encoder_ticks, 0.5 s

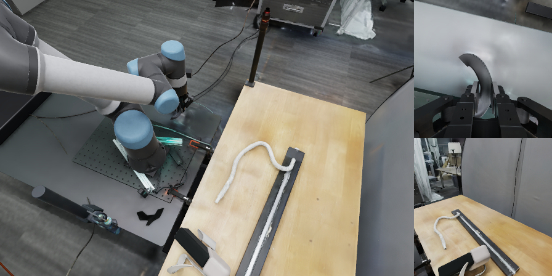R joints -127 -116 155 -127 -93 -52, 28 240 80, 1 -7 -100, 97 26 -1, 14. Camera 379 -268 845, -20 47 -86, 91 40 0
605,734,3808,607,991,1461,14

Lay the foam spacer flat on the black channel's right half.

600,727,3804,615,990,1457,0
